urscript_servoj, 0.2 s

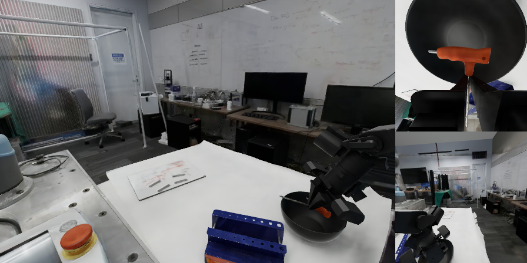R joints -4 107 72 -35 -16 123, 420 17 98, 37 24 -90, -80 58 -17, 3. Camera 234 530 490, 78 -53 -34, -57 -82 -2
servoj([-0.0749, 1.8624, 1.2649, -0.6026, -0.2768, 2.1401])
rq_move(247)

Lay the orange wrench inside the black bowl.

servoj([-0.0717, 1.8817, 1.2546, -0.5788, -0.2714, 2.1351])
rq_move(255)
